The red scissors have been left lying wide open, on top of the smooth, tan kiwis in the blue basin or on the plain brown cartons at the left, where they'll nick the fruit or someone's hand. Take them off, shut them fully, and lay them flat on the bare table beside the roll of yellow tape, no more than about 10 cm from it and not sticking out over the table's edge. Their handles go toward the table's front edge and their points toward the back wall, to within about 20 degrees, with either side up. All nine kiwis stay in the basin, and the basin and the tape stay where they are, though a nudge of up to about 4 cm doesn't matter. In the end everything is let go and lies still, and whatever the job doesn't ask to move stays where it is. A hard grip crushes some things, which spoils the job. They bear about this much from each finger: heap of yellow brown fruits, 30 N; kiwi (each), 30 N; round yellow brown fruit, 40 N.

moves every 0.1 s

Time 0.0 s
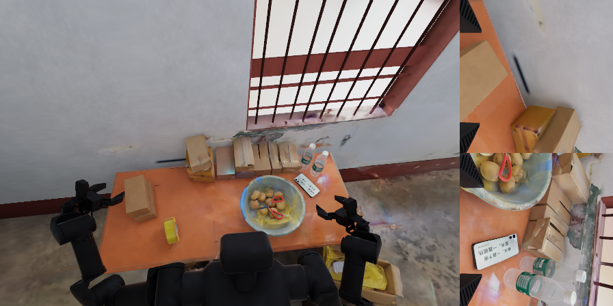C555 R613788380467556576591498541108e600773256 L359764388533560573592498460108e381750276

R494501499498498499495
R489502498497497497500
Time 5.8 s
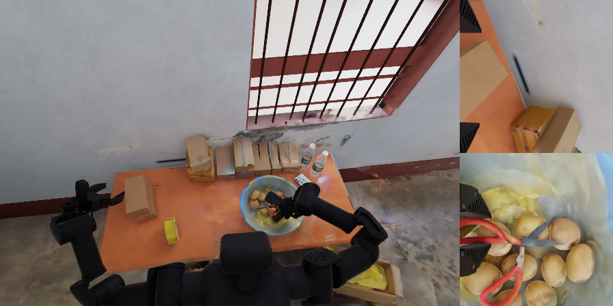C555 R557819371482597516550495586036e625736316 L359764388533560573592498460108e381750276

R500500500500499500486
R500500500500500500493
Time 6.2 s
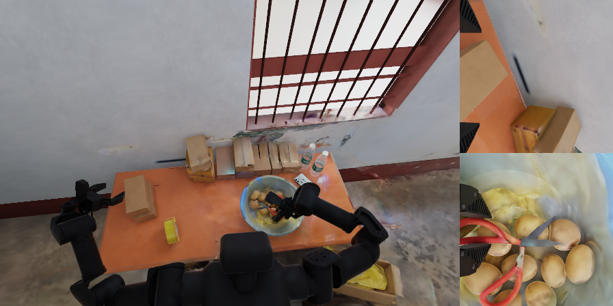C555 R557819371482597516550495587036e625735316 L359764388533560573592498460108e381750276

hold
R499495500 L504501499500502501500
R497489499 L508501499500505503500
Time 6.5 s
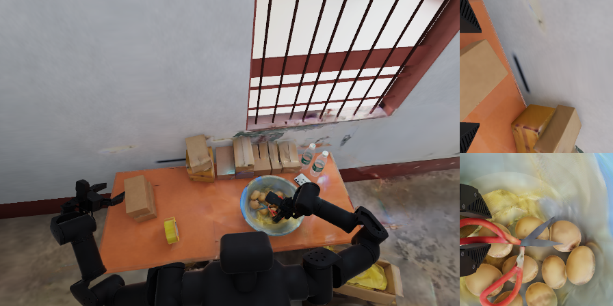C555 R557818370483597515550495587036e625735317 L360765388534560572591499458108e381750276

R490478500501502500490 L516503498501509506500
R483470499501504501490 L521504497501511507500
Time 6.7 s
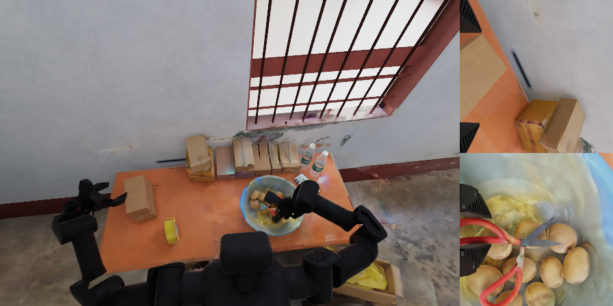C555 R554813369483597515551495586036e624735318 L363765388536561570587504452108e381750275

R485475501501503501490e495490513 L517505497500509505500
R485477501501503501490e496484515 L516505498500508505500
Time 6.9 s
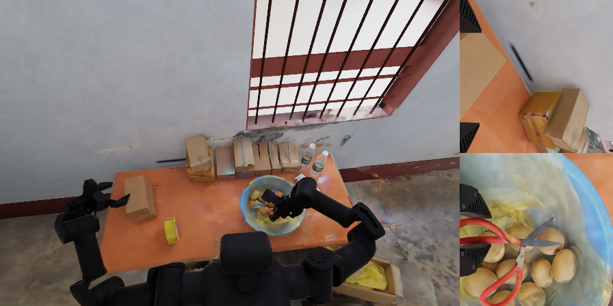C555 R551808368483597516553496584036e623734321 L366766387538563568584507446108e381750275

R483474498500504500490 L518504498501510507500
R478472497500505500490 L521504497501511507500
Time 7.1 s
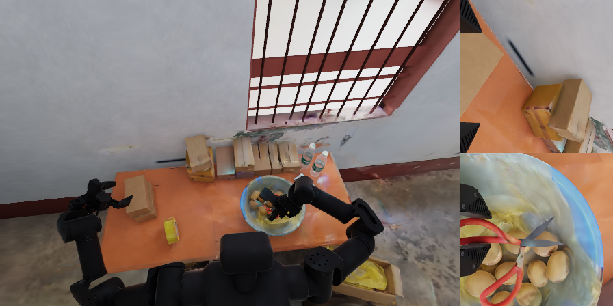C555 R547803367483597516556496582036e621732325 L370766387540564566579511440108e381750274

R474477496501505500490 L521504497500511507500
R471481494501505500490 L522505497500512508500
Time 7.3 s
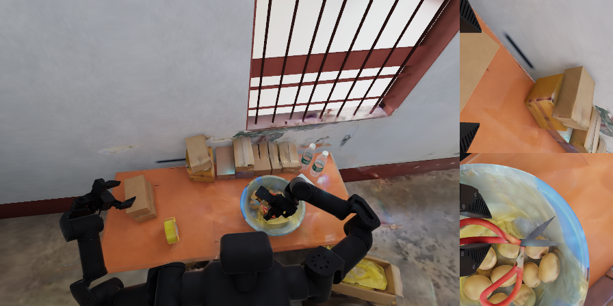C555 R541798366484597518560496580036e619730328 L375767387542566563574516434108e381749274

R472484492500505501490e490488516 L520504497500511507500
R471491491500505501490e487493516 L519505497500511506500
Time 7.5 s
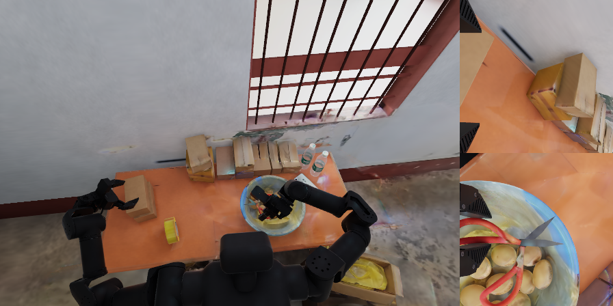C555 R535795365484597518564496577036e616728332 L379768386544568559567519429108e380749274

R469495492500505500490 L519504497501511507500
R466497488499504500490 L520505497501511507500
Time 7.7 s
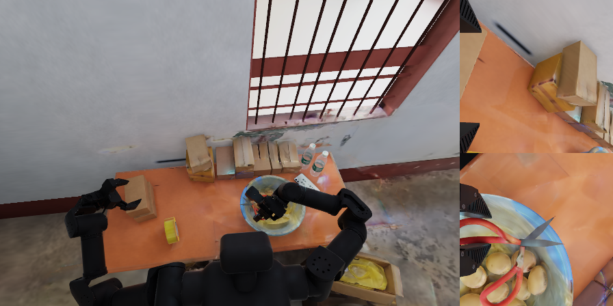C555 R529794363484597519567496574036e613729335 L383768386545569556560523424108e380748274

R465497488500504500490 L521505497501511507500
R465498488500505500490 L520505497500511507500
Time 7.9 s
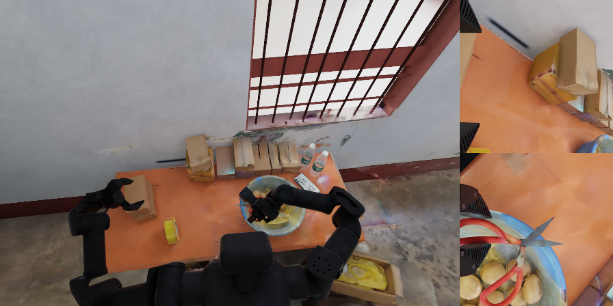C555 R522794361485597520570496572036e608730338 L387769385546571553553526419108e380748274

R464499487499505501490e476496519 L520504496500511507500
R479499492e487488513 L512502498500506504500
